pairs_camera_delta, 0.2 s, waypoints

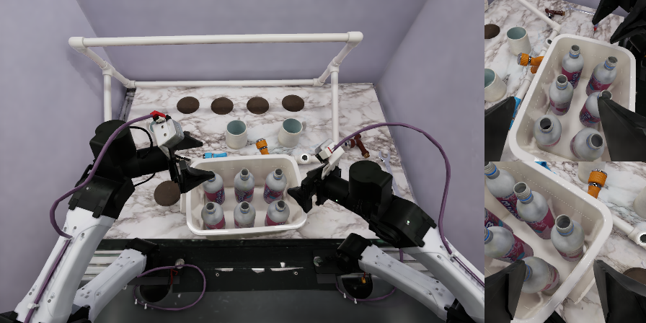R 157 52 672, -65 -37 66, 73 -54 42, 74. L -93 -10 607, 92 -23 32, 37 79 -49, 92. Camera 855, 0 -49 -87

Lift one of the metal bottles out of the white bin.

R: position x=-44 y=+30 z=-26 rotation rx=+3.0 ry=-5.9 rz=-19.9 grip=-1 | L: position x=+29 y=+12 z=-21 rotation rx=+4.7 ry=+6.4 rz=+13.5
